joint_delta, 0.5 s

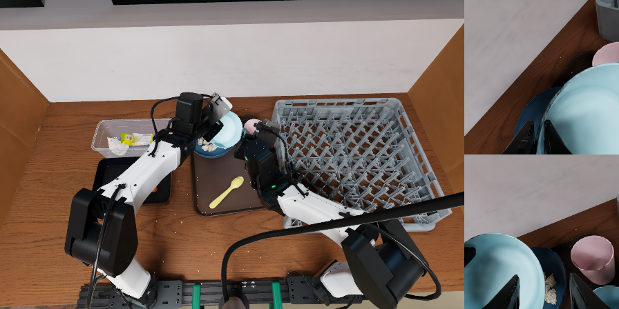R joints 37 89 47 24 29 35, 415 -57 229, 96 9 -28, -4 -90 -44, 33. L joints -22 102 76 -7 4 31, 488 47 231, 77 -36 -53, -60 -67 -43, 7. Camera -13 2 849, 50 -1 -87, -3 -100 -1

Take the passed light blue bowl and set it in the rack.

R500501500508501503499 L507499522491520480493
